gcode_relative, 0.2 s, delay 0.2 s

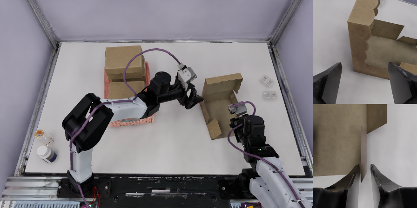R 237 -314 51, 80 -4 -60, 20 -92 34, 17. L 345 -127 153, 39 -90 -20, -91 -41 10, 67. Camera -175 11 956, 50 2 -87, 1 -100 -2

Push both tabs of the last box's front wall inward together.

T1 G91 G1 X-0.3 Y0.1 Z0.2 A0.0 B0.0 C0.0 S17.6
T2 G91 G1 X7.3 Y-7.0 Z1.9 A-0.3 B-0.5 C-1.5 S68.0
